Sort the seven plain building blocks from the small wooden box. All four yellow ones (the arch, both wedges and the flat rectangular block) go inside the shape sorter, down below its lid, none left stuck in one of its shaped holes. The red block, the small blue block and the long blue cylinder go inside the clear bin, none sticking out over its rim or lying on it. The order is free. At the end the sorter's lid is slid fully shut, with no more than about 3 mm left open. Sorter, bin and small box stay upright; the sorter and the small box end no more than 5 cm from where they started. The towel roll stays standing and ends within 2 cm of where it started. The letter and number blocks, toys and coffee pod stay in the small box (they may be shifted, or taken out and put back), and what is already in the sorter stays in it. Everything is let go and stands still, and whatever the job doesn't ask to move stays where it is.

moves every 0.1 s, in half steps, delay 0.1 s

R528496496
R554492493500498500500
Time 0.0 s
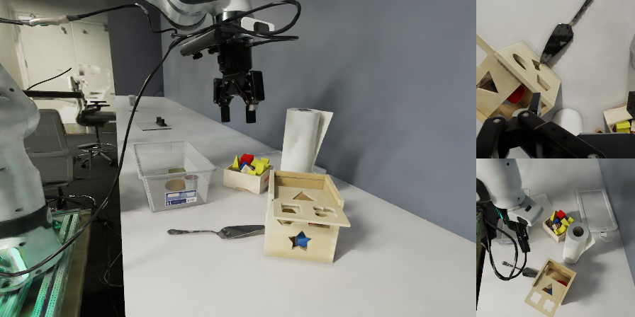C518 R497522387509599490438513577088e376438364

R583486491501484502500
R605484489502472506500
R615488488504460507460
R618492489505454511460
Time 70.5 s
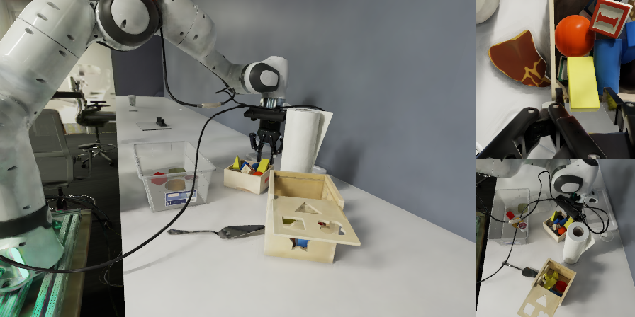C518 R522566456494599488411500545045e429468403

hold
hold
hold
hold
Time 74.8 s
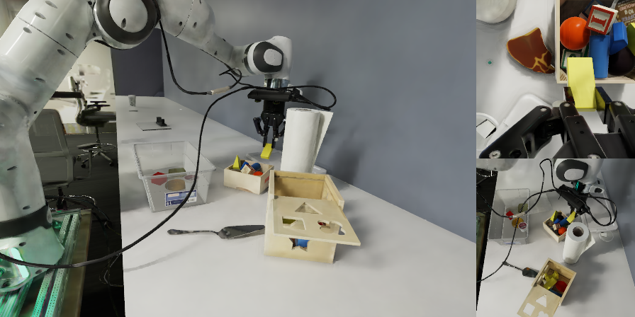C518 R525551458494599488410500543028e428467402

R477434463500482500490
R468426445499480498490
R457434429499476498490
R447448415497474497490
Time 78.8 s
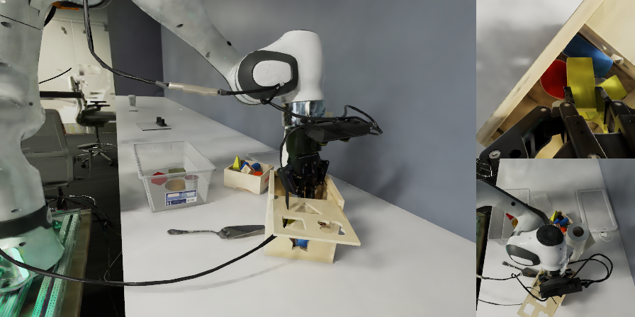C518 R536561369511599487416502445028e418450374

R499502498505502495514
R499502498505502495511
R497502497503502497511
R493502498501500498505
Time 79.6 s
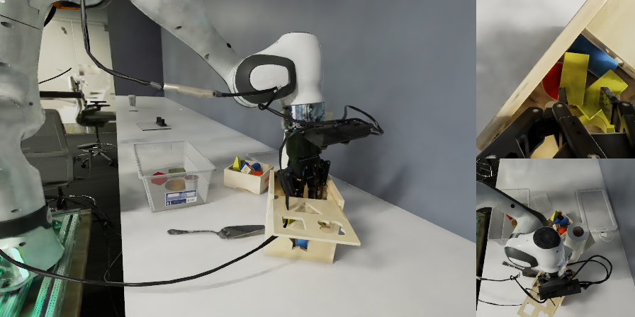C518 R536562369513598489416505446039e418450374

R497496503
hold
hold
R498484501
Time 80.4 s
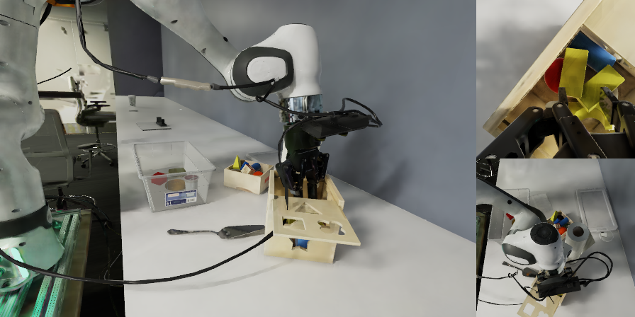C518 R535555371515598490416507445039e413447373

R475376507
R484410501
R492446494495502504500
R499480490493502504500
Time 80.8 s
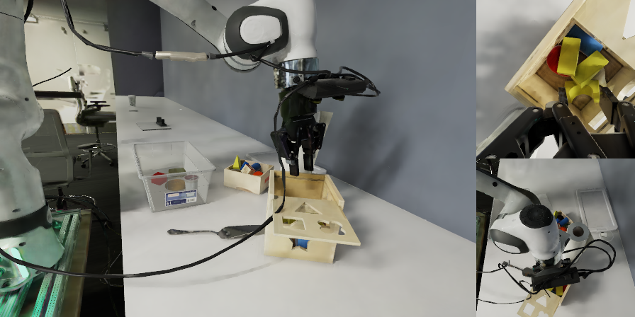C518 R532541373515599492417509445039e407444372

R505500488493502504500
R507504488493502504500
R507504490493502504500
R509502489493502504500
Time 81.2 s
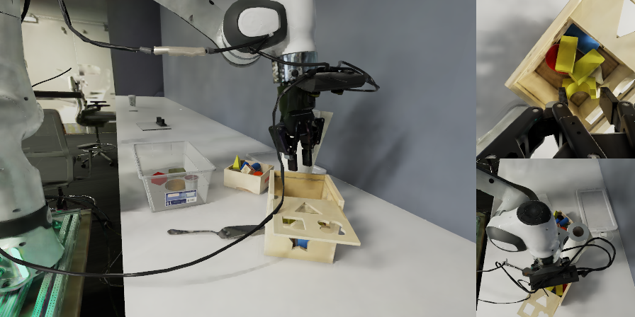C518 R531540373514599492417508445039e406444371

R510500493494502502500
R511498495
R508500498
hold
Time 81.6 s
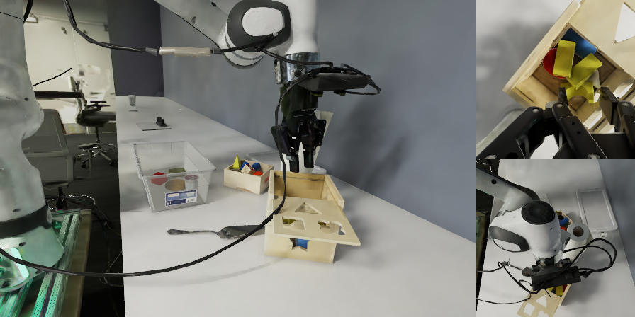C518 R532540372513599489417505445039e407444372

hold
hold
hold
hold
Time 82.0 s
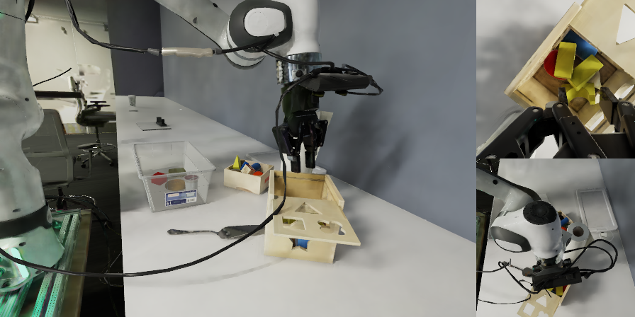C518 R532540371513598489416505446039e407444372

R476494519500502500500
R454490536
R432486555501510498500
R413482566501514496500
R399480568502518493500
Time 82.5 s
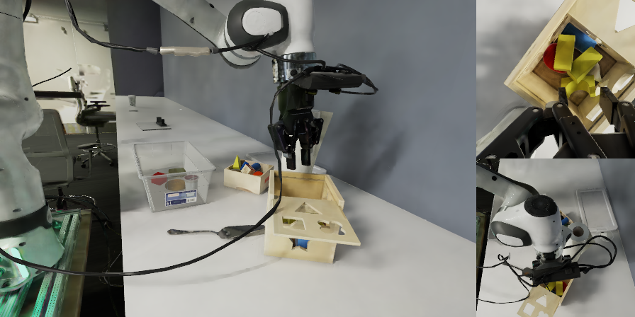C518 R529539377513598487414505450039e404443372

R394482566502520493500
R391484564502524493500
R393486562502524493500
R398488565502526493500
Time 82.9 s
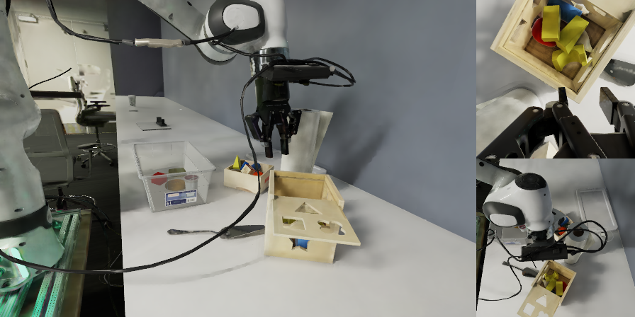C518 R517536387514598485408507460039e395440371

R400492566502526491500
R408496570502526491486
R413500575502526491486
R423504578502528491488
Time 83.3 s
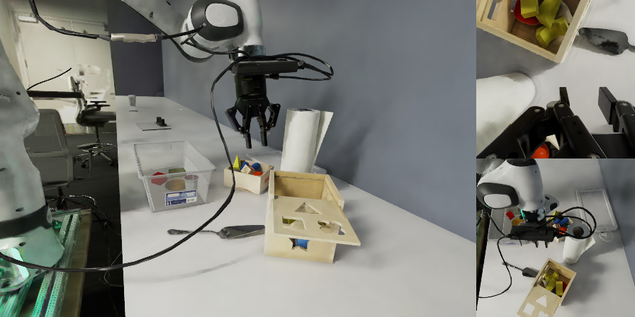C518 R506535398516597483404511474027e387439370

R429506581502528491500
R441510584502528491500
R447512584502528491500
R458516585500528492500
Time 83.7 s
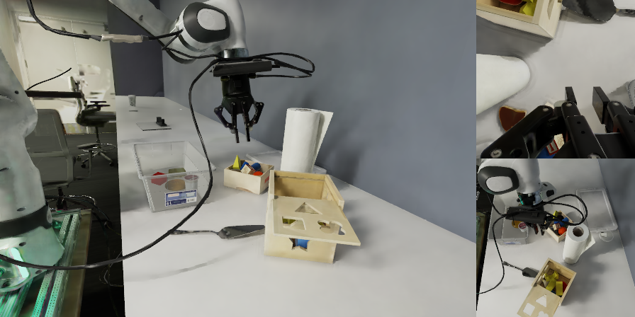C518 R499535410517597481402515487025e385439371

R465520587500528492500
R478524590500528494500
R488526595498528494500
R499528598499526496500
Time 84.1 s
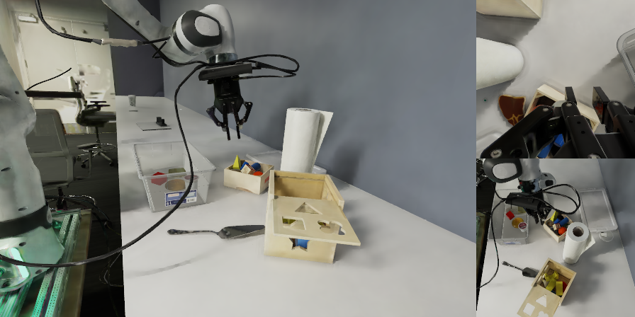C518 R494537423519596479402519502025e386439374

R506528600499526496500
R510530601499526496500
R512532601499524496500
R512534601499522496500
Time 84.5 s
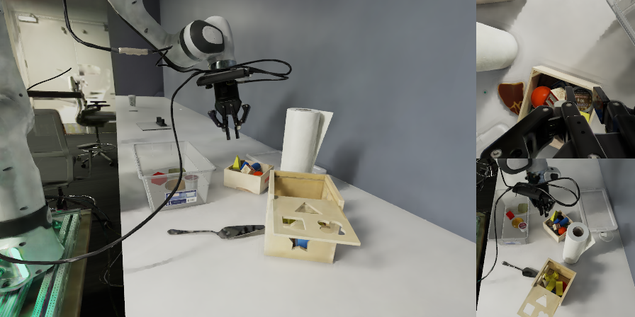C518 R494541439518595476404523517025e394441381

R512534601499522496500
R508526573499514496500
R509526568498508499500
R507524560
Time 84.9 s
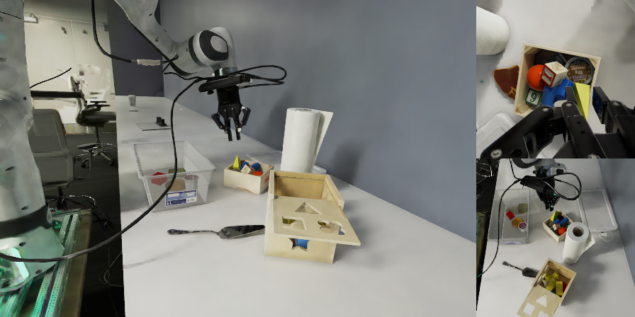C518 R495545450518595474406525525025e401445387

R504522559
R503518547
R501520541
R501520533
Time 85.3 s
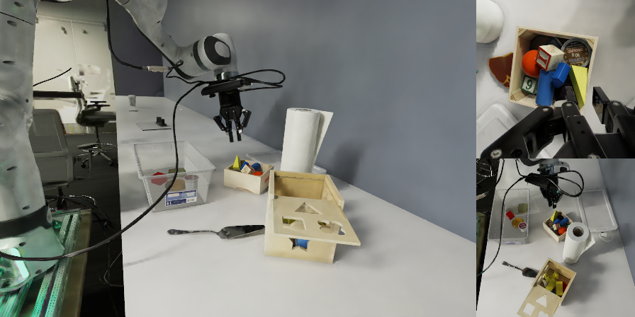C518 R496548457518595474407525526025e405447391

R501520531
R498520528
R497518526
R496518524
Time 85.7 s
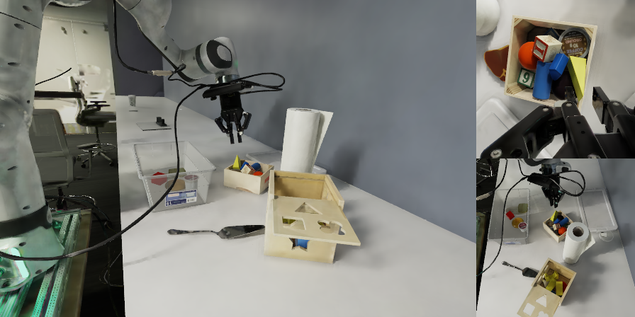C518 R496550460518595474407525526025e407449394

R496516524
R496516524
R497512520
R496508516
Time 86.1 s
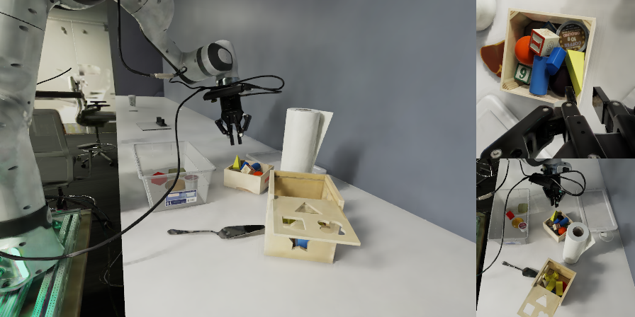C518 R496552462518595474407525526025e409450395

R497506511
R496504507
R494504508
R493504506
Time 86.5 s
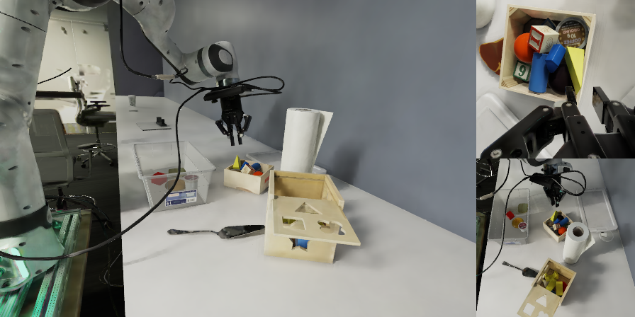C518 R496552463518595474407525526025e409450396

R495502505
hold
hold
hold
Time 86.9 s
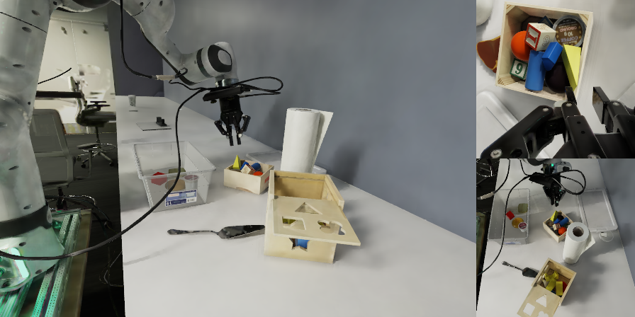C518 R496553464518595473406525525025e410451396

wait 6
R509520493504498501500
R512538492506496500500
R514546492508494500500
R512550490506494500500
R507546488504494501500
R503536489504494501500
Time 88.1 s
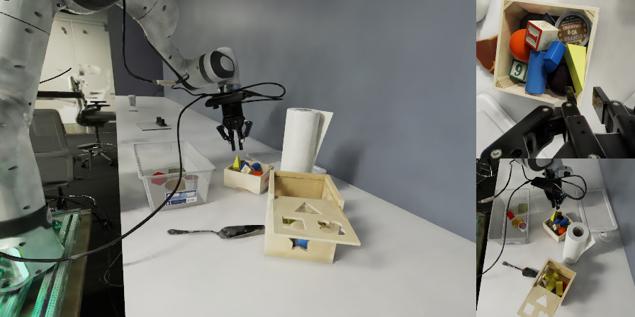C518 R498559463517595474406524526025e411452396

R502530491504494499500
R502526493504494499500
R500524494504494499500
R500524492504494499500
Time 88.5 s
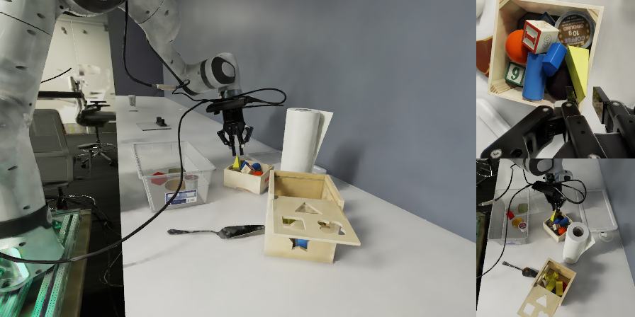C518 R498562462517595474406524526025e412453397

R500524492506494498500
R500520494506494498500
R500514494504496499500
R499508496
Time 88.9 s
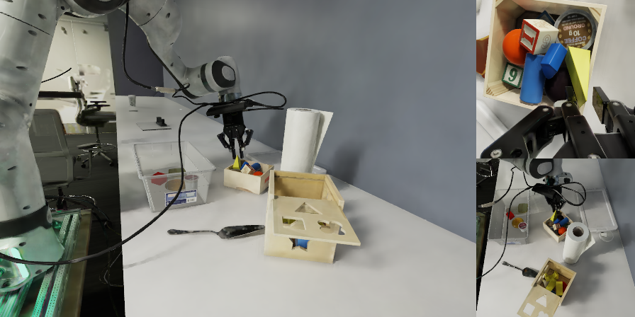C518 R498565461517595475406524525025e413453397

R499506496504496499500
R499504498504496499500
R499504498504496499500
R497504497
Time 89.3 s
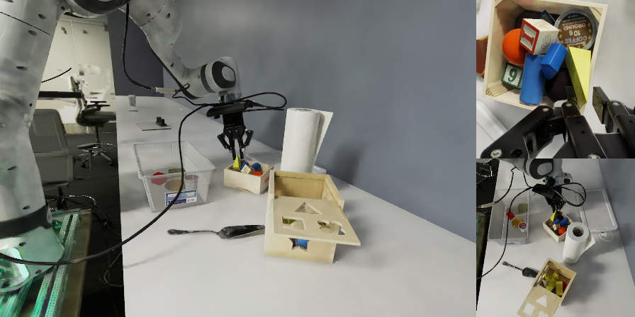C518 R499565461517595475406524525025e413453397

R496502495
R496498495
R496494495
R497492497
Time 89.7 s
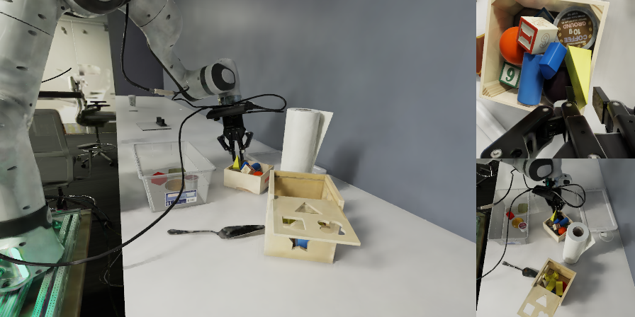C518 R499566461518596477406524524025e413453397

R497492497
R498494499
hold
hold
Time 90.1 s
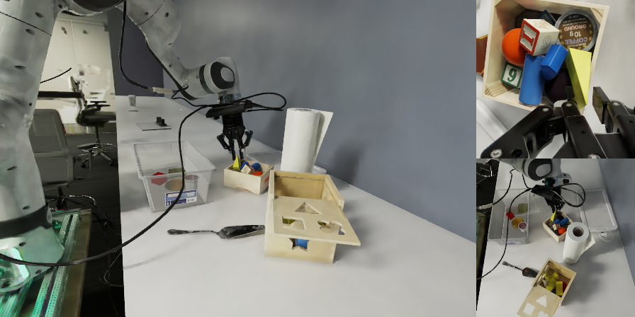C518 R498565461518595477406524524025e412452396

hold
hold
R501502502500500500475
R501502502500500500475
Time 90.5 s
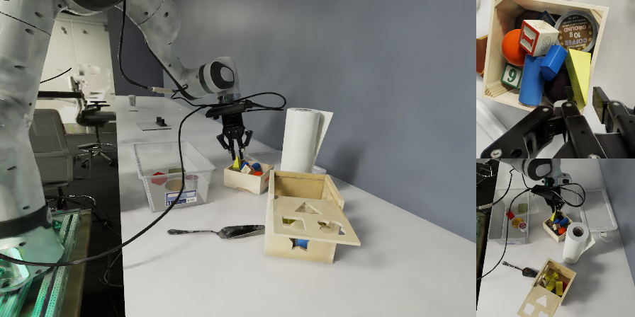C518 R498565460518595477406524524023e412452396

R501502502500500500478
R501502502500500500488
R501502502500500500493
R501502502500500500493
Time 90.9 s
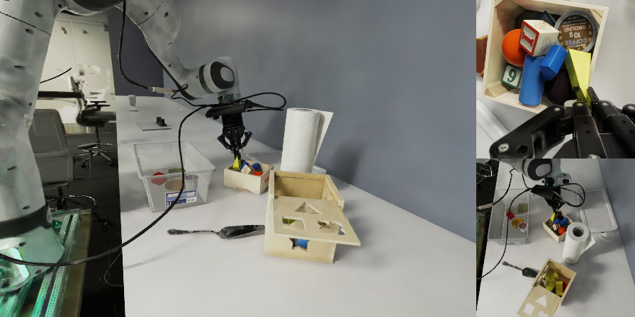C518 R498565461519595477406524524008e412452396

R501502502500500500493
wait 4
R502488508
R506476513
R508458521
R510440526
R508426527
R503418526
R497436518
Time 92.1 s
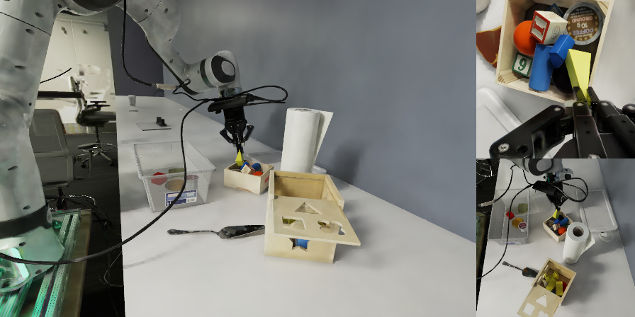C518 R501559464521595477406526523008e412452396

R493458512500502506493
R487478506500502506493
R487488504500502508493
R487490504500502508493
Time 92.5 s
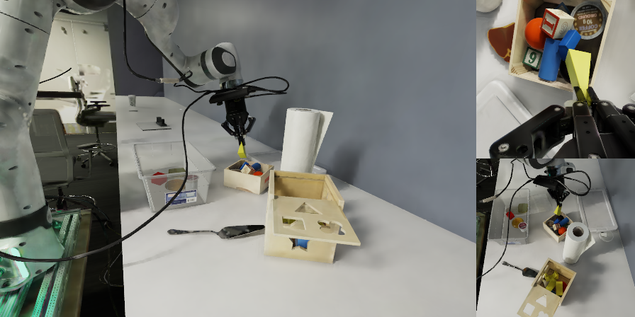C518 R502553465522595477406527523008e411452396

R487490504500502508493
R490490503500502506493
R495494504
hold
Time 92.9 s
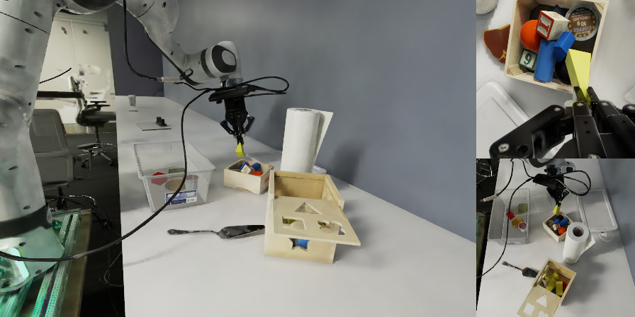C518 R500552465519596477406524523008e411452396

hold
hold
R504504499
R502504499
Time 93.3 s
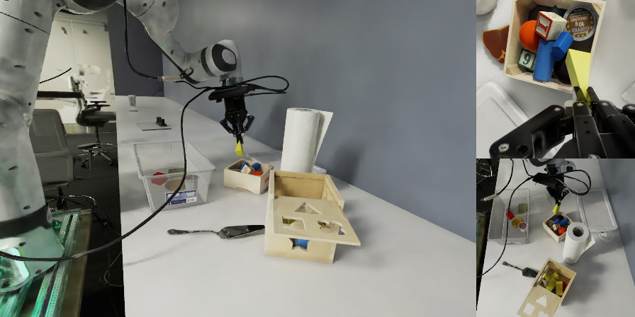C518 R500552466518596477406523523008e411452396

hold
R501504502
hold
hold
hold
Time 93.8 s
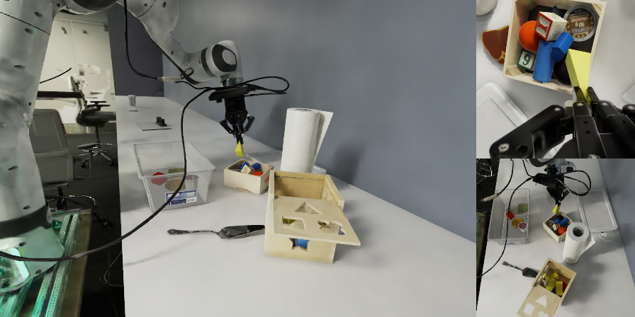C518 R500552465518596477406523523008e411452396

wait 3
R502478485
R503458468
R502446441
R500438419
R493440402
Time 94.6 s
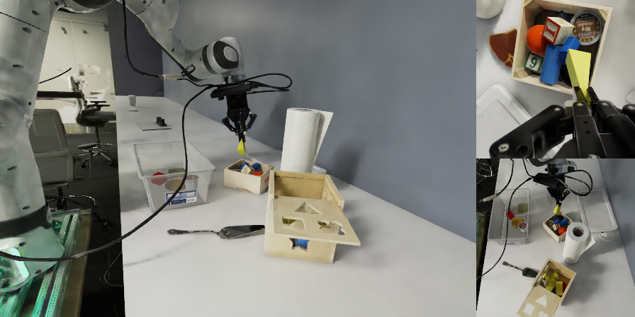C518 R503547461518596477406523524008e410450394

R486448394
R480458387
R478464386
R478468386
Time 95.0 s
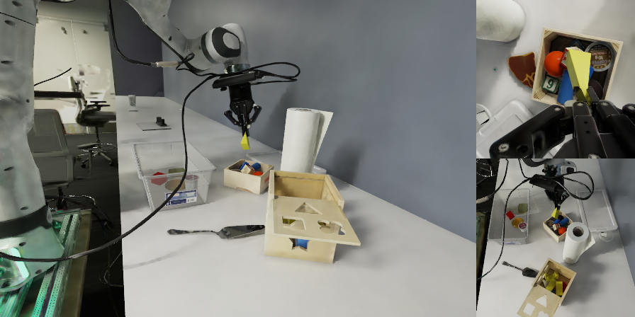C518 R504540448517596477406523524007e405446388

R480470387500498500493
R481470391502496501493
R484472392503492503493
R486474394504490505493
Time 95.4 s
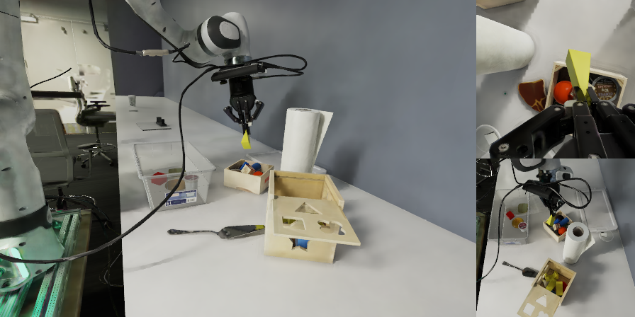C518 R504535433516596476405521523007e399443382

R491476395504490507493
R495476395505488509493
R500478398505488511493
R502478398503488512493
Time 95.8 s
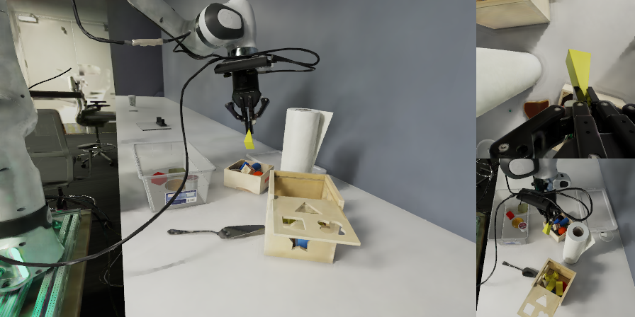C518 R506532419512597478403516517007e395441377

R505480401504488513493
R510480404502486514493
R520480409502486514493
R529480413502486514493
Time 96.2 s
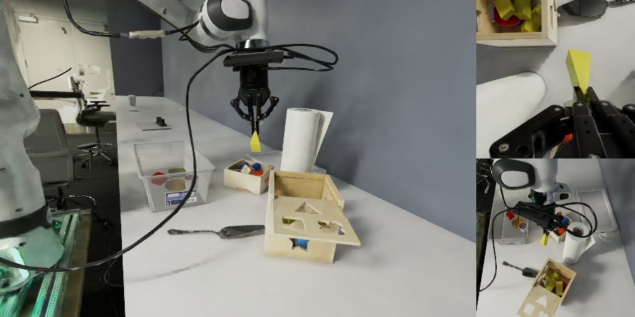C518 R509529405507598479401510511007e395441375

R541482420504486515493
R551486425502488516493
R565492429502488516493
R573498435502488516493
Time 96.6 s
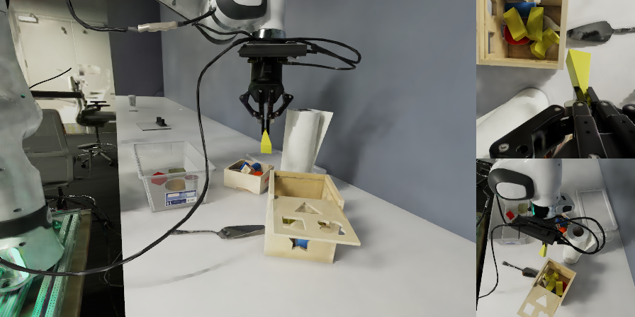C518 R514526394503598481400504505007e398441374

R579504440502488516493
R583506441502488516493
R582514439500488515493
R582520439500490515493
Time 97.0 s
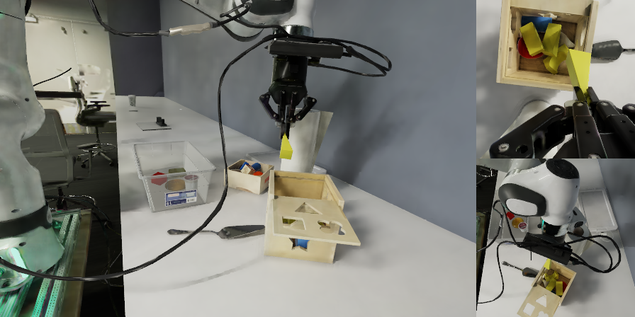C518 R526527383496598482400496497007e410446375

R571538442500490515493
R560554448502490514493
R538572458501494510493
R520582467500496506493
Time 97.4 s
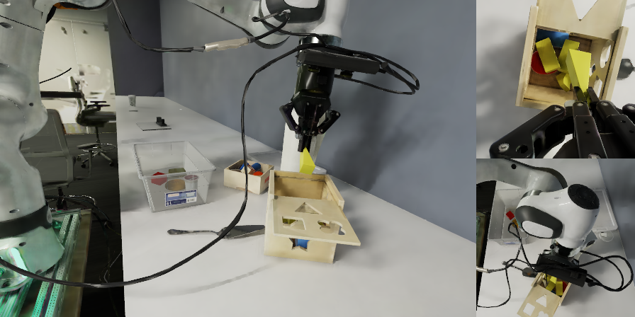C518 R534534375490598482401489492007e421452375

R508586477
R501590481
R494592479
R490584478
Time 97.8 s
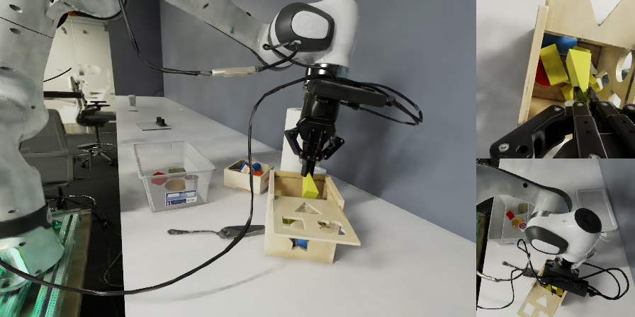C518 R535548373488598482401486491007e426455375

R487574477
R489546482
R492524486
R495508489
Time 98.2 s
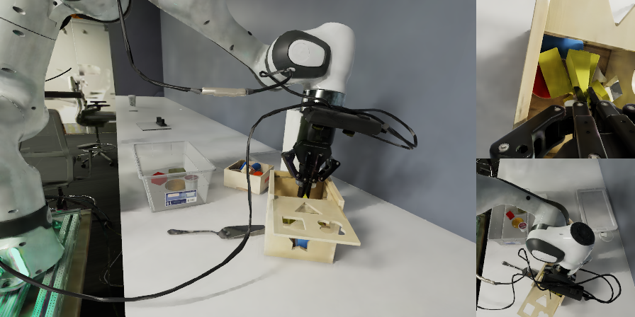C518 R534557371487598482401486491007e427456375

R497500490
R495500491501500496514
R495500491501500496511
R493498491501500496511
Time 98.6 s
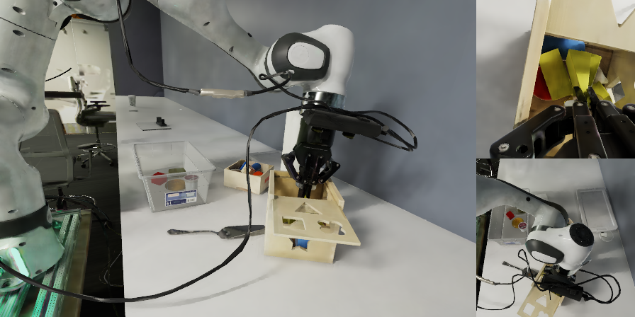C518 R534557370488598482401487491016e427456375

R491496496
R490494501
R493494504
R495496505
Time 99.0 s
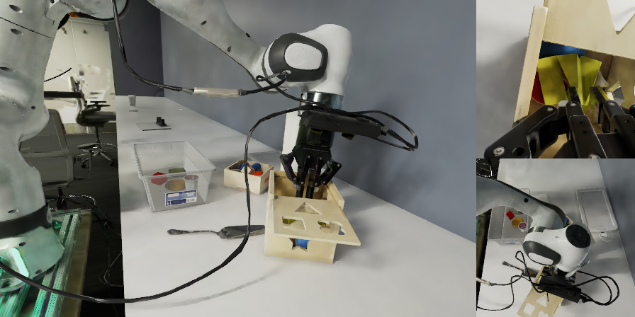C518 R534557369490598482401488491018e426455375

hold
hold
R504504499
R504502499
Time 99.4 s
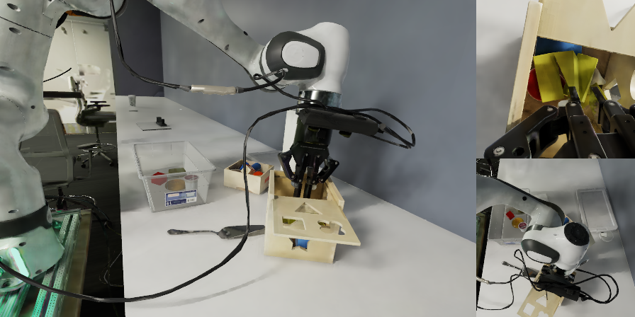C518 R533557370490598482401488491018e425454375

R504502499
R505484503
R506464507
R508440512
R508418514
R504406515
R504404515
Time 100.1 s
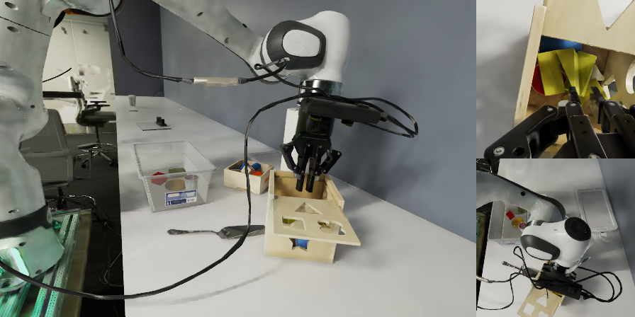C518 R534548371492598483401490491018e423453375

R501430512
R502458508
R501484502498502507500
R500496500498502507500
